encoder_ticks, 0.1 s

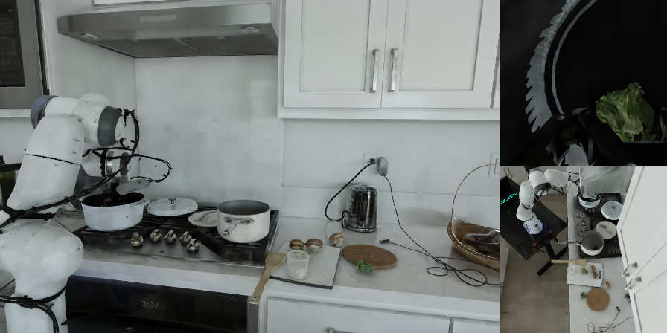R joints 34 22 31 -109 -10 138 -45, 302 597 63, 3 19 -98, -92 -37 -10, 45. Camera 37 -803 498, 55 82 -16, 83 -55 1
2431,2299,2396,805,1933,3621,1533,45

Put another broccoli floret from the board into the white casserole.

2435,2295,2394,798,1929,3642,1544,61
